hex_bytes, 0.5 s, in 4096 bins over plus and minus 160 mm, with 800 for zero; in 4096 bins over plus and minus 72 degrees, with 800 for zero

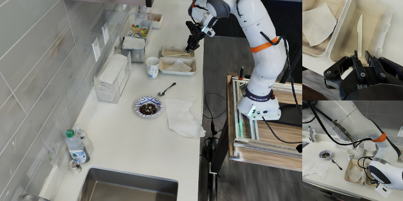R 256 954 1359, -44 89 -11, -23 1 97, 27. Camera 994, 0 73 68, 100 0 0

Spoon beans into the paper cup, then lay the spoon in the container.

80280C803800800800B10
